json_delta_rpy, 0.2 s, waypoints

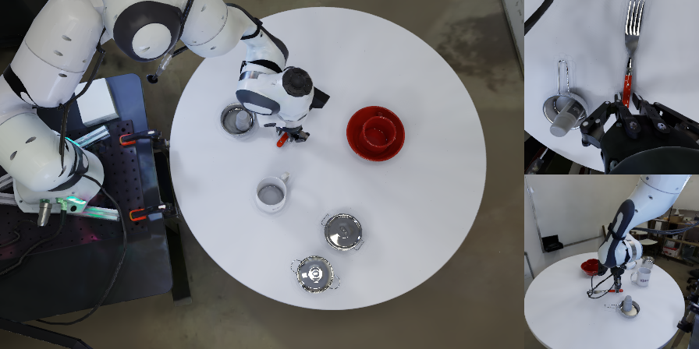R 555 61 20, -3 -1 -100, 69 -72 -2, 31. Camera 399 -397 1415, 5 25 -97, 98 -19 0

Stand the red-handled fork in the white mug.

{"arm": {"position": {"x": 4.6, "y": 3.9, "z": -3.0}, "rotation": {"roll": 0.7, "pitch": -1.9, "yaw": -0.4}, "grip": 0.00}}
